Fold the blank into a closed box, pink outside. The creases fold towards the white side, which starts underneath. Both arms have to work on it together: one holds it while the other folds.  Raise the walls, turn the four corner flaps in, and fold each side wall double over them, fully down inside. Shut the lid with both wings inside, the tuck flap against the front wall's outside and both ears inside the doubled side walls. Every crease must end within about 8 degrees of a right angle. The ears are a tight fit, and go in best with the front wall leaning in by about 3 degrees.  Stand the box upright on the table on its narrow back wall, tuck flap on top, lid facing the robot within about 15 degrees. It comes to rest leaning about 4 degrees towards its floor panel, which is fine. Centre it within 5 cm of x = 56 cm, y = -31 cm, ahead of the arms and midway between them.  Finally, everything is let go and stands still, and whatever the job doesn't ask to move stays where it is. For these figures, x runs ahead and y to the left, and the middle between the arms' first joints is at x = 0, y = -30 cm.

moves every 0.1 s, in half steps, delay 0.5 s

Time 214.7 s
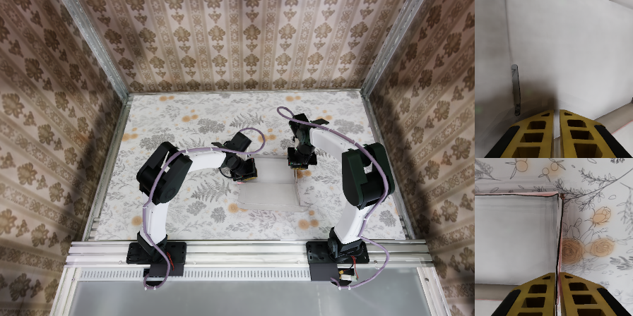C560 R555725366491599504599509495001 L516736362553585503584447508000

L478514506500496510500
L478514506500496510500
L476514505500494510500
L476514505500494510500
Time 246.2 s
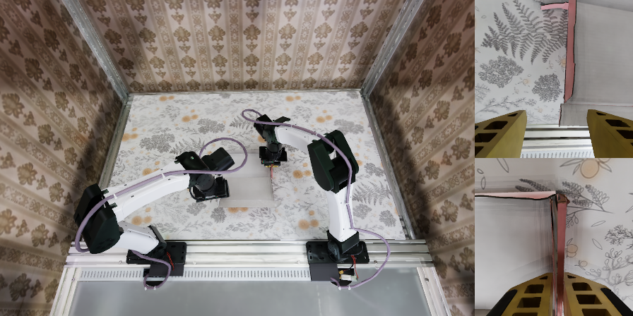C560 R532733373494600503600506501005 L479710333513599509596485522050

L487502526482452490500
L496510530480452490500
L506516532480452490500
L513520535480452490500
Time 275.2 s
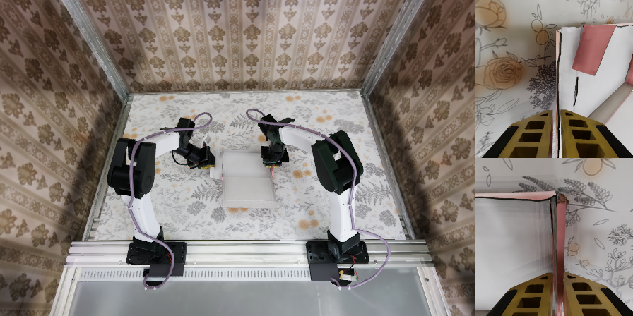C560 R532733373488599503599512501005 L477730372559581499581441504002

R500506500499502494500 L517484506503502527500
L523480507502502531500
L531478508503502533500
L534484505501502533500
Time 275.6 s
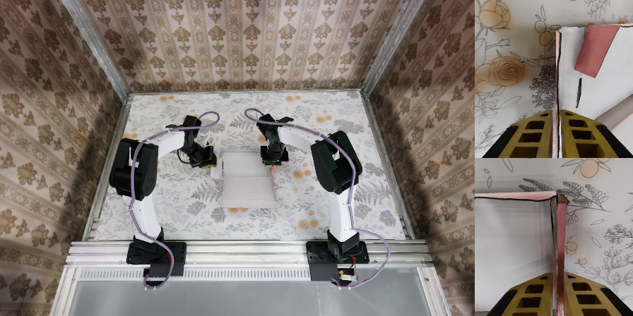C560 R532732373491600503600509502005 L477730372548588499588452504002

L538494506500502531500
L542500506499502526500
L544504507498502520500
R498502502 L548504504499502516500
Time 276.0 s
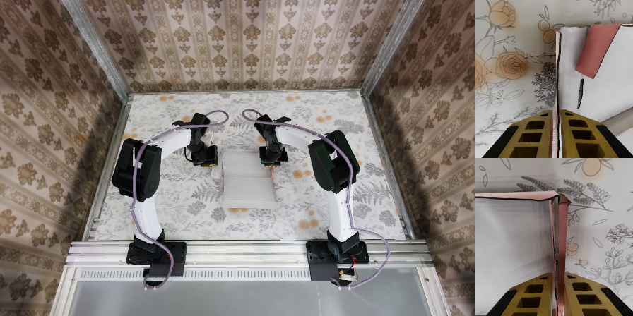C560 R532733373493600503600507501006 L477728372531595500595469503002

R496502501 L550504504497502514500
R496504501 L555504503497502514500
R496502501 L555504503497502505500
R494502501 L551506502
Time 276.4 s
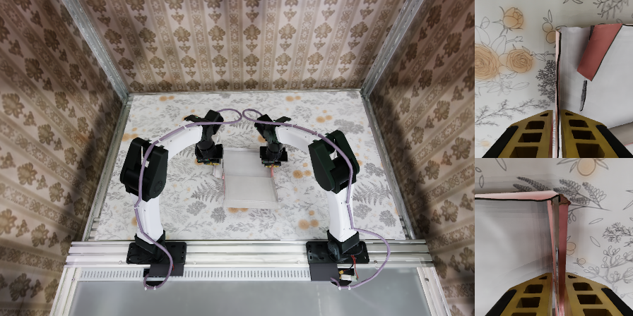C560 R532733373494600503600506500006 L477727372511599501599489503002

R492502500 L549506502498502489500
R492502500 L549506502498502487500
R492502500 L549506502498504487500
R492502500 L549506502498504487500
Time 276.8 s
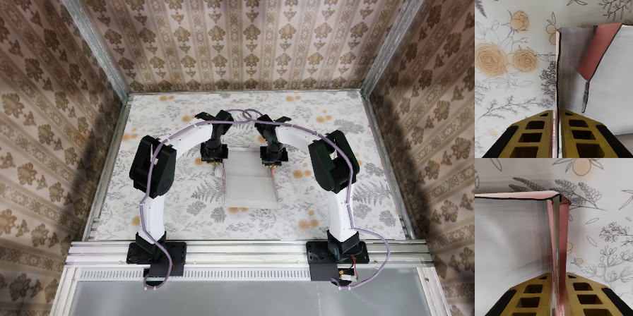C560 R533733373496600503600504499007 L478727372497600501600503503001

R492502498 L546506503499504485500
R492502500 L542504502499502485500
R490502500 L536506503499502485500
R490502500 L505512503
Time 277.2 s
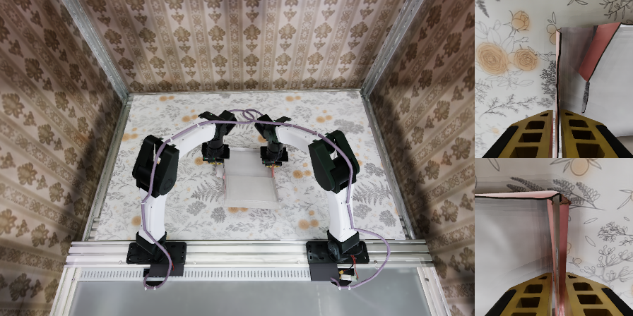C560 R533733373496600503600504499007 L478727372495600501600505503001

R490502500 L491512504
R490502500 L491512504
R490502500 L491510502
R492502500 L491506502
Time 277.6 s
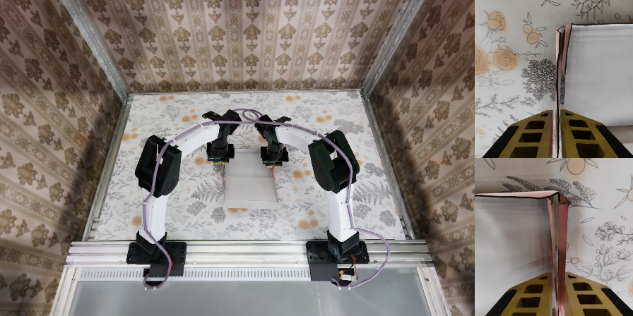C560 R533733373497600503600503500006 L485726372502600501600498503001

R492502500 L494504501
R492502500 L494502501
R492500500 L494502499
R492502500 L494502499
